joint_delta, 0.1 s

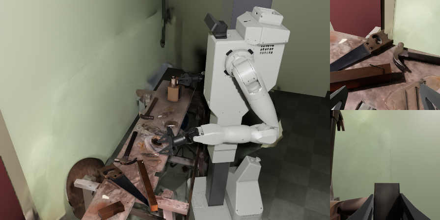R joints 54 -4 -37 117 72 42 -24, 232 -453 190, 98 20 1, -1 0 100, 32. L joints -30 4 3 -125 5 26 1, 452 247 158, 93 -2 -36, -2 -100 0, 89. Camera 575 1577 1328, -9 -82 -56, -99 11 0

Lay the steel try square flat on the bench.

R526502467566430503554468
